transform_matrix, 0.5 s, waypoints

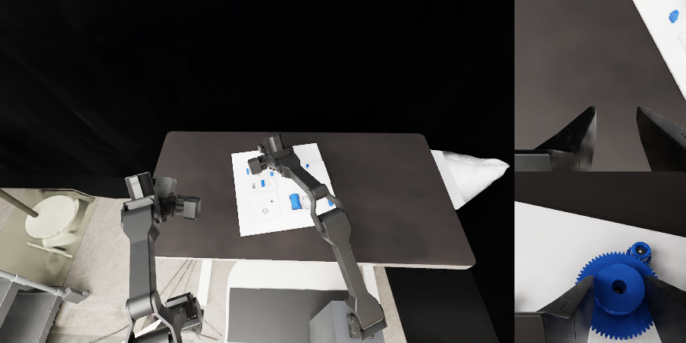R 596 30 48, 65 30 -70, 42 -91 0, 31. L 309 301 209, 66 -10 -75, -14 -99 0, 27. Camera -95 24 945, 57 4 -82, 3 -100 -3
right matrix: 0.634 0.421 0.649 0.596 0.293 -0.907 0.303 0.030 0.716 -0.002 -0.698 0.048; gripper: 0.031
left matrix: 0.740 -0.140 0.658 0.309 -0.102 -0.990 -0.095 0.301 0.665 0.003 -0.747 0.209; gripper: 0.027

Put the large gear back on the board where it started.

right matrix: 0.666 0.311 0.678 0.623 0.214 -0.950 0.226 -0.047 0.715 -0.005 -0.699 0.065; gripper: 0.027
left matrix: 0.741 -0.140 0.657 0.309 -0.102 -0.990 -0.095 0.301 0.664 0.003 -0.748 0.209
